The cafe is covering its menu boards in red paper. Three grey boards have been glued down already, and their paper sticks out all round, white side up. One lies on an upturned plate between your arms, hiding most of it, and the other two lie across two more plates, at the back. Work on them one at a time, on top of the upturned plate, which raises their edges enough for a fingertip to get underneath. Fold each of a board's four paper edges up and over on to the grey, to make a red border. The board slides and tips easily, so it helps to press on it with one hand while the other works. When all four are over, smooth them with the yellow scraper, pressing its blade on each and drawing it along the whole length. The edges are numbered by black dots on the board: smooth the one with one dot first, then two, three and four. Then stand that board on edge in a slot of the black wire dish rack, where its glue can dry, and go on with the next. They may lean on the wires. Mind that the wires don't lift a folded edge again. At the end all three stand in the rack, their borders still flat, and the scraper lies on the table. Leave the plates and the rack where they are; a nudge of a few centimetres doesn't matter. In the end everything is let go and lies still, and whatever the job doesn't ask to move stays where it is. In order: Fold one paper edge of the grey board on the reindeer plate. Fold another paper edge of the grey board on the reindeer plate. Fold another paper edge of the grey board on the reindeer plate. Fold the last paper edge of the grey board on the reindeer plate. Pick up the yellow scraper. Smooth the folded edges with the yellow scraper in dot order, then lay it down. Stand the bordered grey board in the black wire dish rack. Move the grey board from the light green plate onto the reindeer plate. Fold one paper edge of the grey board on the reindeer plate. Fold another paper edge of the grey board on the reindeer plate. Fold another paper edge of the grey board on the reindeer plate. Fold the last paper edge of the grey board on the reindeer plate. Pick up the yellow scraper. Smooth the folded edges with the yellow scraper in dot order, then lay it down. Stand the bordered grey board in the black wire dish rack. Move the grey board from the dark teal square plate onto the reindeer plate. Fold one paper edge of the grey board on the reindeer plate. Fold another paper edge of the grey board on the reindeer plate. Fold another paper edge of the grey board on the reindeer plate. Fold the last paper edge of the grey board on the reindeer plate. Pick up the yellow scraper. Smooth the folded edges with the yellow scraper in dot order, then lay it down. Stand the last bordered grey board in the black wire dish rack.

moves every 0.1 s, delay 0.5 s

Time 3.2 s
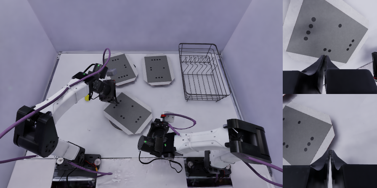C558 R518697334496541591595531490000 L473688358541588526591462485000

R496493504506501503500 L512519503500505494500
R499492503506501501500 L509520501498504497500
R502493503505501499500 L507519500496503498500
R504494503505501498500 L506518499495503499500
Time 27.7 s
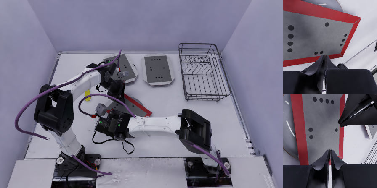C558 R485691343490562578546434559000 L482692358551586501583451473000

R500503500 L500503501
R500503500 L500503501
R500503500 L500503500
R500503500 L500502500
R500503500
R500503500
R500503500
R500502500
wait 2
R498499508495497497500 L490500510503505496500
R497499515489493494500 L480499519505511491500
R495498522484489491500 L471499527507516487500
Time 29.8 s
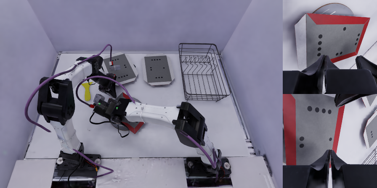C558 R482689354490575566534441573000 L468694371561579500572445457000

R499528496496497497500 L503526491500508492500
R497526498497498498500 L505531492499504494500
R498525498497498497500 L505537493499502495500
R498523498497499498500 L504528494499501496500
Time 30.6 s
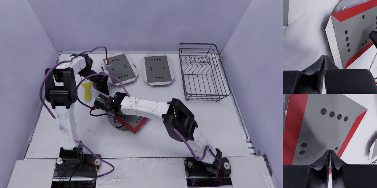C558 R482702357494586551517450585000 L458706380573568489545440434000

R505531483489500498500 L504499493498500496500
R506534482488500497500 L504499493498500496500
R506534481488500497500 L503498495
R507537480487500496500 L501498498
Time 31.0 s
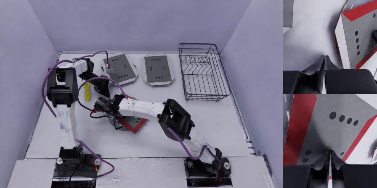C558 R482707356498586550514451586000 L458711381573568490545441433000

R508539478486500496500 L500498499
R509542477485500496500
R510544475484500495500
R511546474483500495500
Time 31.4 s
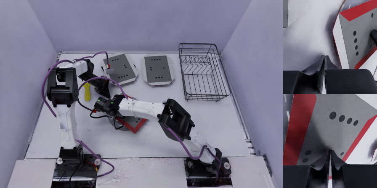C558 R482707356498586550514451586000 L459711379575565488543439434000

R512549472483500495500
R511549472483500495500
R512548472483500495500
R512549472483500495500
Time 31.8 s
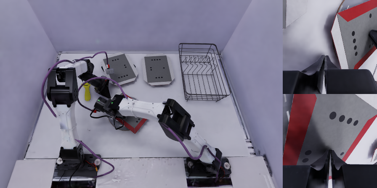C558 R482707356498586550514451586000 L459711379576564489543438434000

R512548472483500495500
R512548472483500495500
R512548472483500495500
R512549472483500495500
R512548472483500495500
R512548472483500495500 L503501495499502503500
R512548473483500495500 L505503489497505506500
R512549472483500495500 L509501486496506505500
R511548472483500495500 L510500486496506505500
R512548472483500495500 L509492490495501498500
R512548472483500495500 L505485494494495491500
R511548472483500495500 L503479498493492487500
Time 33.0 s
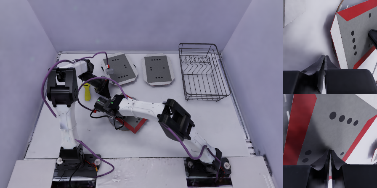C558 R482707356498586550514451586000 L459711378576564488543437435000

R511548472483500495500 L504473499492489483500
R512548473483500495500 L508475497492492486500
R512548473483500495500 L514479493492496489500
R511548472483500495500 L518484489493500493500
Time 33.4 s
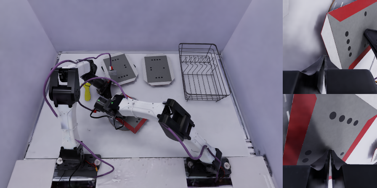C558 R482707356498586550514451586000 L462710375575564482540435436000

R512548472483500495500 L518487487493503496500
R512548473483500495500 L519492485494506499500
R512548473483500495500 L521495483495508501500
R512549473483500495500 L519502486499510505500
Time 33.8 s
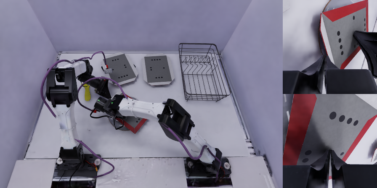C558 R482707356498586550514451586000 L462705375583553486537426444000

R512548472483500495500 L516508489502511508500
R511548472483500495500 L510516494507513512500
R512548472483500495500 L505522499510514515500
R512548473483500495500 L500512502507507509500
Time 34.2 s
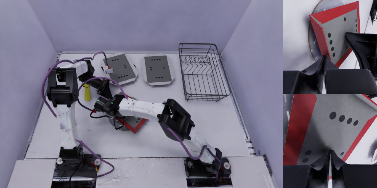C558 R482707356498586550514451586000 L466703371584551480534423447000

R512548472483500495500 L496500504501499502500
R511548473483500495500 L494491505497494496500
R511548473483500495500 L495484503494491492500
R508536479487500496500 L495478503494491492500
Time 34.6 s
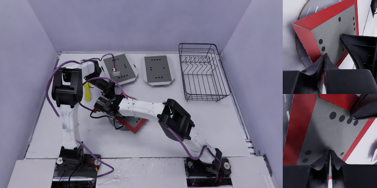C558 R482707356498586550514451586000 L471705367578556472532425442000

R506524486491500497500 L497474503496494494500
R503512493496500499500 L500471502498497497500
R500501500500500500500 L502468503
R500486500 L496470509502496504500
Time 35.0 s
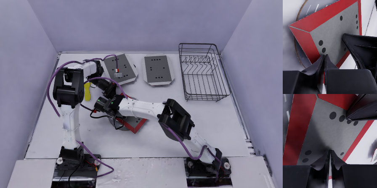C558 R482707356498587550514451586000 L470705367579555472533424443000

R500472499 L489473513502492508500
R500466499 L486479514501490511500
R499463497500497502500 L478487518500488516500
R502464494501493502500 L473496521500486520500
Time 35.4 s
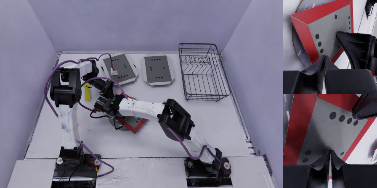C558 R482707356498587550514451586000 L468701367582550473533420450000

R500470491504487504500 L469500525500484523500
R495470489508481508500 L466501527501483525500
R489472488510477512500 L465500529501483526500
R478474490512475516500 L465500531502483527500
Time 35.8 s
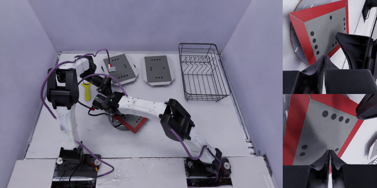C558 R481700357496586551515450585000 L466695369581554478541421454000

R470477491513473518500 L464499531502482527500
R468479491513473518500 L463500530502482527500
R469479491513473519500 L462499530502481527500
R468476491513473519500 L461498531502481527500
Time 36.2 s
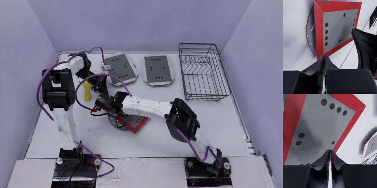C558 R485697356494585552506449586000 L458696372574566485558427464000

R471475493511479517500 L471498525503485521500
R471473493510480517500 L472499524502486520500
R472474492510481516500 L474502521502487519500
R477477490509481515500 L473501523502487519500
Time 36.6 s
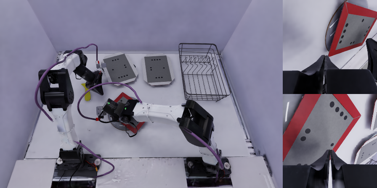C558 R483696353472579555490441580000 L448697378558581492579442478000

R480477491507485513500 L478502519502490515500
R480476492507486513500 L480504517501490513500
R481476493506488513500 L482506515500491512500
R484478492506488512500 L482506515500491512500
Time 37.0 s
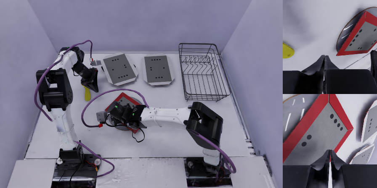C558 R479695352456572554482434573000 L441697382544590497589456488000

R486478492505489511500 L482506516500492512500
R486478492506489511500 L482506515500492512500
R487477492505490511500 L482506514500492511500
R487478492505491511500 L484506512499492510500
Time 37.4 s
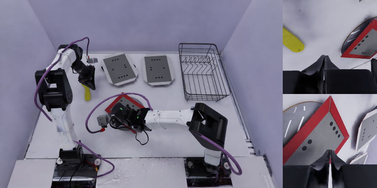C558 R477695350446567551478430568000 L437696384535594500593465494000

R489478494504493510500 L487505510500494509500
R490479494503494509500 L489505510500495507500
R491480494503495508500 L491504509501496506500
R492480495502496508500 L492504509501497505500
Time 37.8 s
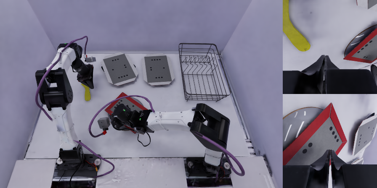C558 R475694349441564549475427564000 L434697386529596502596471498000

R493482496502497507500 L493504509501497505500
R495488498501498505500 L493504509501497505500
R498497498 L494504508501497505500
R500504498 L495503506501498503500
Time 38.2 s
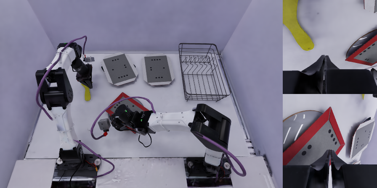C558 R474693349437562548474426562000 L433697387526596501596474501000

R501505499 L497501504
R501504499 L499500503
R501503500 L500500502
R500503500
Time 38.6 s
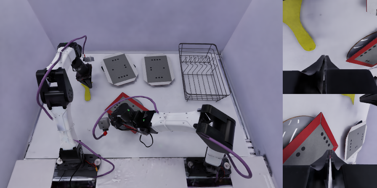C558 R472688348432556548478423560000 L432697388524597501597476503000

R501503500
R501503500
R501503500
R501503500
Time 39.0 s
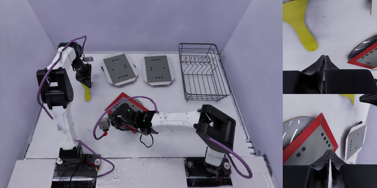C558 R472688348432556547478423560000 L431698388522598502598478504000

R501503500
R500503500
R500503500
R500503500
R500502500
hold
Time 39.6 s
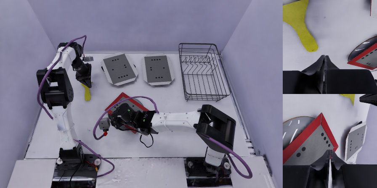C558 R473688348432556547478423560000 L431698389522598502598478504000

hold
hold
hold
hold
hold
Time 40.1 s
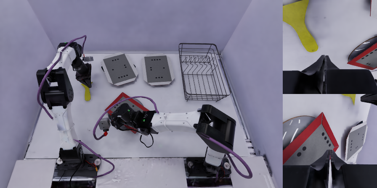C558 R473688348432557547478423560000 L431698389522598502598478504000

hold
hold
R496497497504493504540 L492500504499495505540
R493496494507487506540 L483499508498491511540
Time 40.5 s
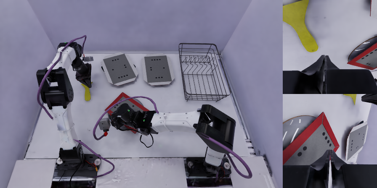C558 R473689348433557547477424560000 L431698389522598502598478504000

R491496492510481509540 L474503512497486517540
R490493490511478511522 L468506515496483521518
R487485492512476514518 L471514509495486518514
R486479494513476516509 L476519504496489515507
R486476494514476517500 L484525500497493510500
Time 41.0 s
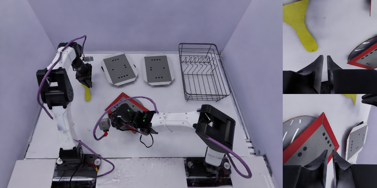C558 R472689347430556545476422558038 L430698389520598503598480506038

R487478493513477516500 L489526500498495507500
R489481493511481513500 L492524500499497505500
R492486493509483511500 L494523501499498505500
R494491493508485509500 L494521501500498504500
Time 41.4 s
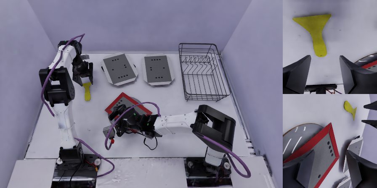C558 R470692343419549532469417547060 L423702394506600502598494518055

R497495494507487507500 L495519502500498504500
R499497495506489506500 L495518501500498504500
R500497496505491506500 L495516501500498504500
R501498497504493505500 L495514500499499504500
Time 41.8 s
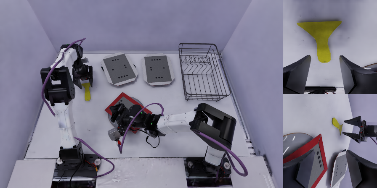C558 R467688342410537521471410534060 L422707393504600500598496520055

R500498496505490506500 L495510500499499504500
R500498494506487507500 L496508500499499503500
R500498494507486507500 L496506499499499503500
R502499495505489506500 L496505499499499503500
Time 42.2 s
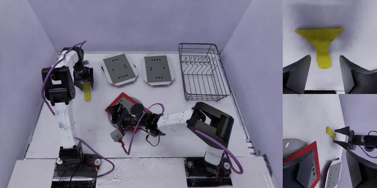C558 R464686340405530511473407525060 L422712394503600501598497521055

R502498495504493504500 L495505498499499504500
R503497496502496503500 L495505498498499504500
R504498498501498502500 L496504498498499503500
R505500499 L498503499
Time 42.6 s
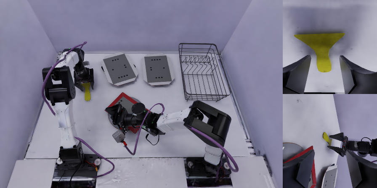C558 R463686339404526505475405520060 L422713394503600501598497521055

R505501499
R505501500
R503500501
R502498502
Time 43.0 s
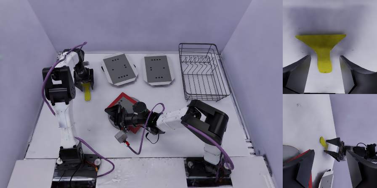C558 R463685338403523498477404515060 L421714394501600501598499521055

R501498501
hold
hold
hold
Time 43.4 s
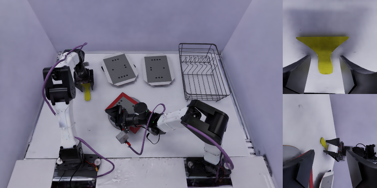C558 R464686338402522498478404515060 L421714394501600500598499522055

hold
hold
L500499501501500500460
L500499501501500500460
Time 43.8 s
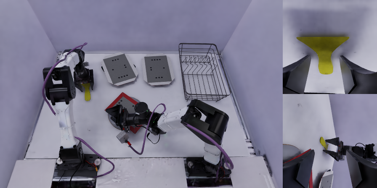C558 R464686338402522498478403515060 L421714394500600500598500522055

L500499500501500500460
L501499500500500499474
L501499500500500499474
L501499499500500499474
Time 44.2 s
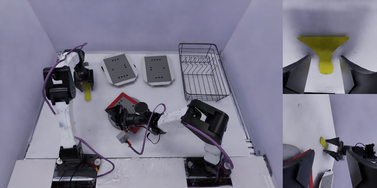C558 R464686338402522498478403515060 L421714394500600500598500522050

hold
hold
hold
hold
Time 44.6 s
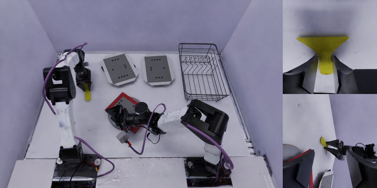C558 R464686338402522498478403515060 L421714394500600500598500522026

L500480499
L500461499
L503448497501499500490
L507442493501498500490
L516453476497491498490
L524460467495483496490
L522469473496485497490
L527478468495483496490
L530485467495481495490
L527489468495482495490
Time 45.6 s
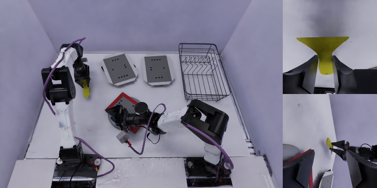C558 R464686338402522498478403515060 L421704393500600499597500524026

L530485471497481495490
L532484473498479495490
L528486475498482495490
L530487474498480495490
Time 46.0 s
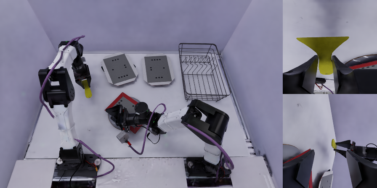C558 R464685338402521498479403514060 L426698386502600495593500537026

L531487473498479494490
L527489476498481495490
L530488475498480495490
L532488475498479495490
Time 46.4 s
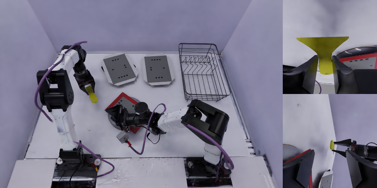C558 R464685338402521498478403515060 L435697375507599488585501553026

L528491476497481495490
L529489473497482495490
L527489475498483495490
L522491478499487496490
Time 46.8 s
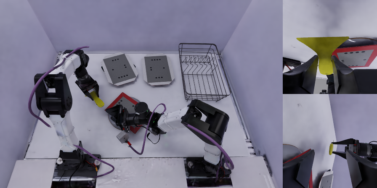C558 R464685338402522498478403515060 L442695367512598486574501567026

L520489479500491496490
L516489482501494497490
L515491480500496497490
L512492484500497498490
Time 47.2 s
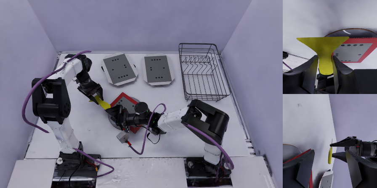C558 R464685338402522498478403515060 L449694359517597484563502578026

L510493486501498498490
L508494487
L508495486
L508494488
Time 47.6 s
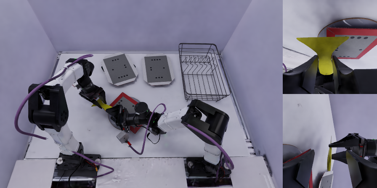C558 R464685338402522498478403515060 L454692353519597484558502581026

L508494488
L508495488
L507495487
L506496490
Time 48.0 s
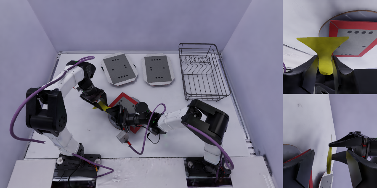C558 R464685338402522498478403515060 L456691350519597485558501582026

L505496493
L505497495
L504497495
L504497495
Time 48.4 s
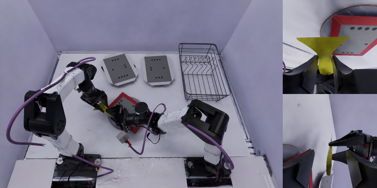C558 R464685338402522498478403515060 L457690348519597485558501582026

L504497496
L503498497
L502499498
hold
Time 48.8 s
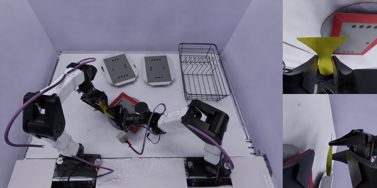C558 R464685338402522498478403515060 L458690347519597486557501582026

hold
hold
R500500500500500500460
R500500500500500500460
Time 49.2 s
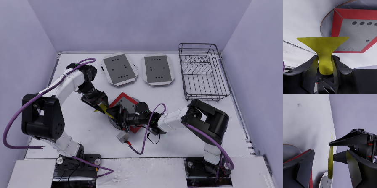C558 R464685338402522498478403515060 L459689346521597486557500582026

R500500500500500500460
R500500500500500500479
R500500500500500500484
R500501500500500500494
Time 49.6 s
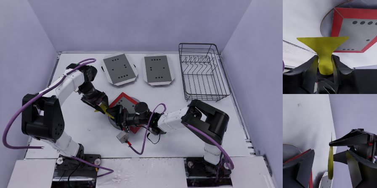C558 R464685338402522498478403515049 L459689346521597486557500582026

R500501500500500500494
R500501500500500500494
hold
hold
